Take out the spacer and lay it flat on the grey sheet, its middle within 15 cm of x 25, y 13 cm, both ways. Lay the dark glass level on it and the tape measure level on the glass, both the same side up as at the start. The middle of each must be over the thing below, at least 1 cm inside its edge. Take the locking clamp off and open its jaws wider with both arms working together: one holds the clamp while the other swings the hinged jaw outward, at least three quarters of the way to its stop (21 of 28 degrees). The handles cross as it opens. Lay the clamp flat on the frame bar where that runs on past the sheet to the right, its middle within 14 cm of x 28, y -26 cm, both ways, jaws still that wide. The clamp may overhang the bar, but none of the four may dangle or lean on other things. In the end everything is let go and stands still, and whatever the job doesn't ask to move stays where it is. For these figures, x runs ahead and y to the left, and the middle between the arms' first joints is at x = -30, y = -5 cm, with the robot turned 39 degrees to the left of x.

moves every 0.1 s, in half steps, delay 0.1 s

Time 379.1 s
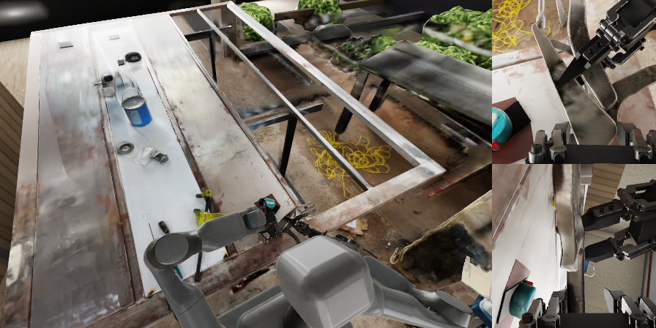C551 R547769384417504556482403481044e664732276 L540777375546584527528515405054e437678309

R503510500 L506492500
R500506500 L504494501
R500506500
hold
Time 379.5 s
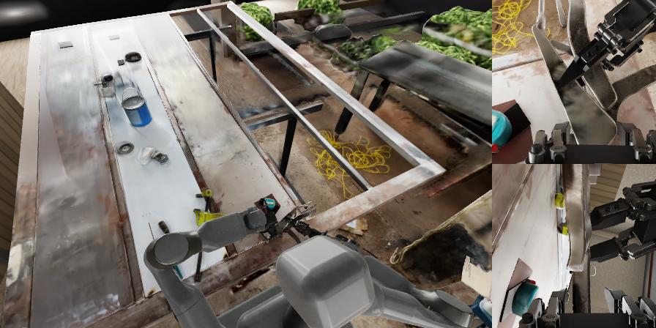C551 R548770384418505556482403482044e664732276 L541777375547584527527515405054e437678309

hold
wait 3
R513508479501504501500e494498468
R537516431506512508500e476490401
R549516391508520515500e453480351
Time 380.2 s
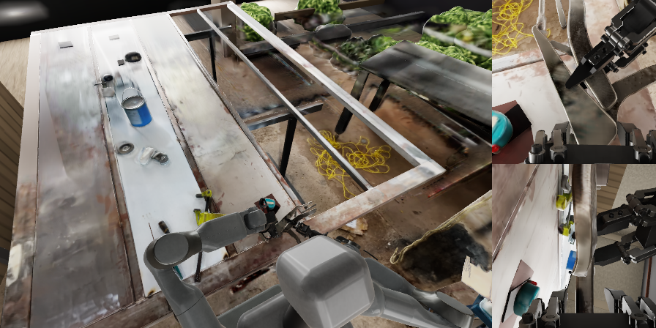C551 R550770378419501558483404478044e662731269 L541777375547584527528515405054e437678309

R538512406504520514500e452476370
R520504456499512507500e473486434
R508500491
hold
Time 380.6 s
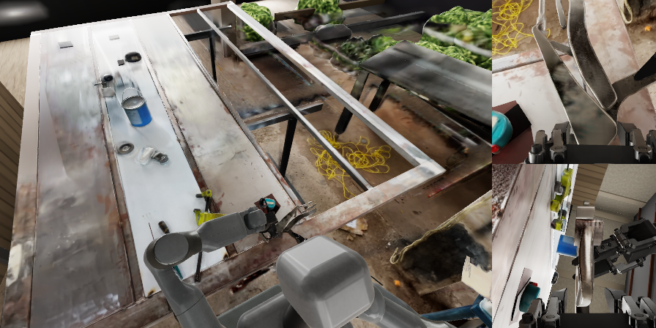C551 R555772366424496565487403478044e656729253 L541777375547584527527515405054e437678309

hold
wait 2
R500498500500500500460
R500498500500500500460
R500498500500500500467
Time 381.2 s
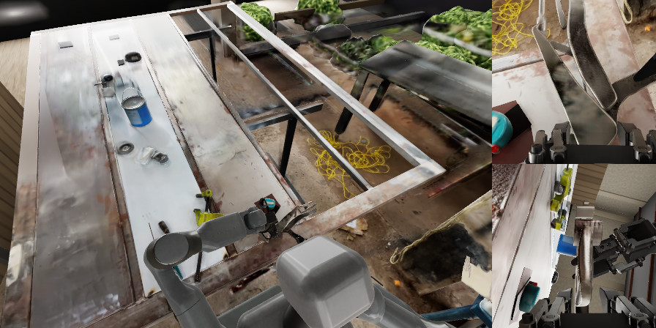C551 R555773366424496565486403479016e656729252 L542776375548584527528515405054e437678309

R497492497501500501485 L496504502
R497494497501500501485 L496504502
R497494497501498501485 L496504502
R497494497 L494504500
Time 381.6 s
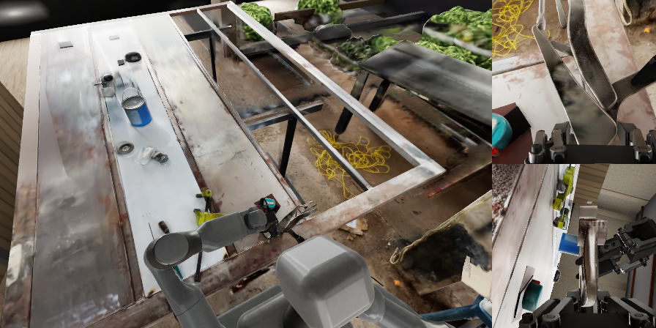C551 R555773366424496565486403478016e656729252 L542776375548584527527515405054e437678309

R497494497 L496504502
R497496500 L496502502
R497496500 L496502502
R499496499
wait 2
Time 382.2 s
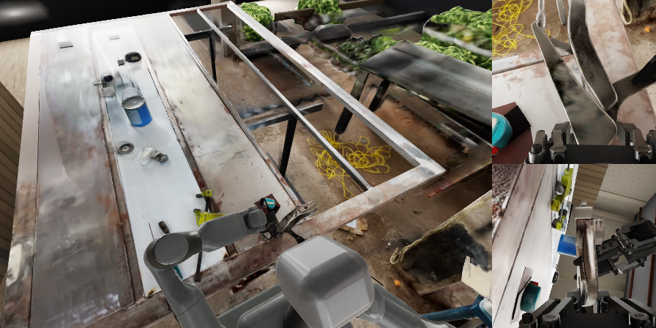C551 R555772366424496565487403478015e657728253 L542776375547584527527515405054e437678309

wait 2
R502498510499492499490
R504496517498484496490
R506496524498482493490
R509496526498484493490 L502504494
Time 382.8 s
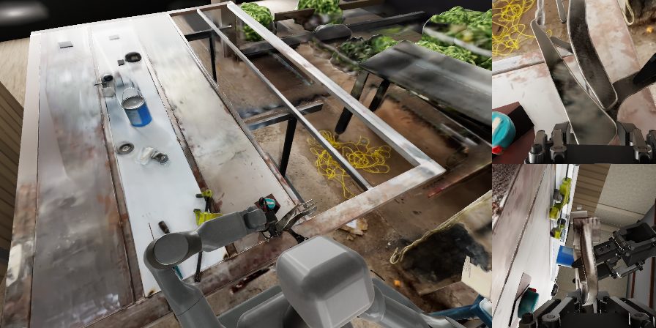C551 R555772367419497558488403479015e658728257 L541776376547583528528516405054e437678309

R509496529498484493490 L504504490
R508498531500482494490 L504504490
R508498531500482494490 L504504490
R506496532500484494490 L505502488
